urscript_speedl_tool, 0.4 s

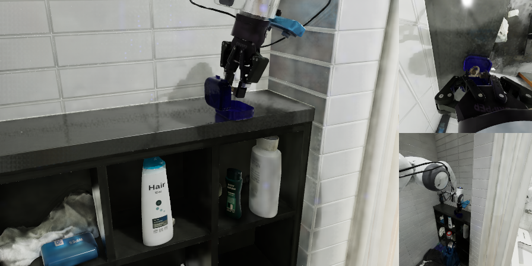R 77 194 791, -22 97 7, 50 17 -85, 50. Camera 545, 0 36 93, 100 1 0

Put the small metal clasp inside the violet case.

speedl(in_tool([-0.001, -0.001, -0.001, -0.01, 0.00, 0.01]), a=5)
rq_move(227)
